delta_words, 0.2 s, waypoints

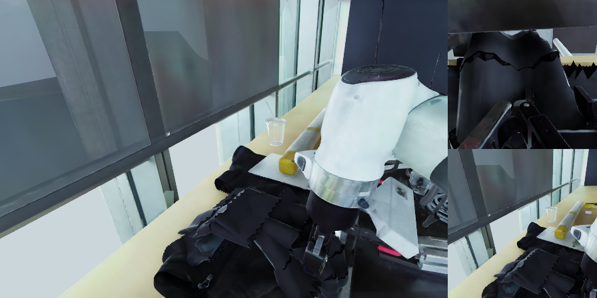R 141 378 293, -10 99 7, -56 0 -83, 49. Camera 444, -4 41 91, 100 9 0

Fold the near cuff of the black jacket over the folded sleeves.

R left 1 down 2 away 2 tipaway 0 close 6
